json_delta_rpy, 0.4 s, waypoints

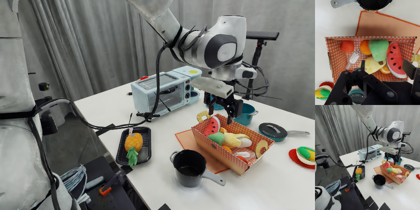R 583 -50 184, -1 0 -100, 4 100 -1, 79. Camera 111 -339 557, 48 72 -50, 80 -59 -9

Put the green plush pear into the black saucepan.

{"arm": {"position": {"x": 1.3, "y": 0.8, "z": -110.9}, "rotation": {"roll": 0.1, "pitch": -0.1, "yaw": -0.2}, "grip": 0.90}}
